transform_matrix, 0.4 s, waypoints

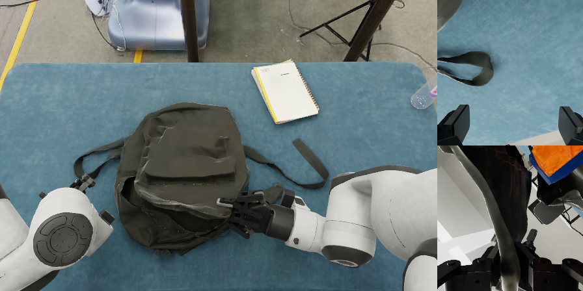R 360 -22 146, 28 96 4, -64 21 -74, 11. L 374 337 171, 37 44 -82, -77 64 0, 74. Camera 210 -9 852, 39 0 -92, 0 -100 0
right matrix: 0.717 -0.640 0.276 0.360 -0.178 0.215 0.960 -0.022 -0.674 -0.737 0.040 0.146; gripper: 0.011
left matrix: -0.519 -0.772 0.366 0.374 -0.633 0.635 0.442 0.337 -0.574 -0.003 -0.819 0.171; gripper: 0.074

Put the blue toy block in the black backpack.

right matrix: 0.733 -0.622 0.276 0.364 -0.173 0.223 0.960 -0.021 -0.658 -0.751 0.056 0.140; gripper: 0.000
left matrix: -0.516 -0.776 0.364 0.375 -0.635 0.631 0.445 0.336 -0.575 -0.002 -0.818 0.170
